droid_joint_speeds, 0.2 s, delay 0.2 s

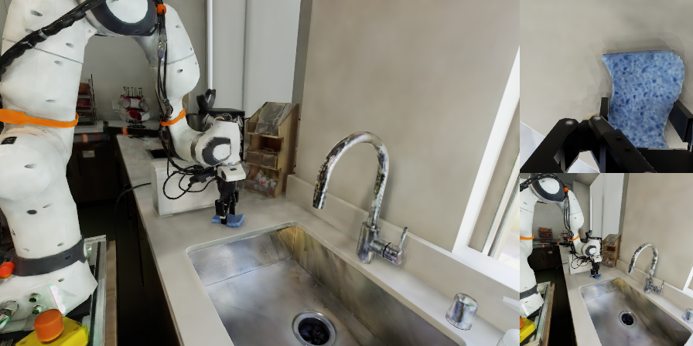R joints 0 14 16 -142 -13 158 73, 465 152 16, 4 1 -100, 73 68 4, 61. Camera 157 -631 460, 45 84 -31, 89 -46 5

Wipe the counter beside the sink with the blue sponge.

[-0.04, -0.17, 0.11, -0.27, 0.05, 0.12, -0.45, 0.76]
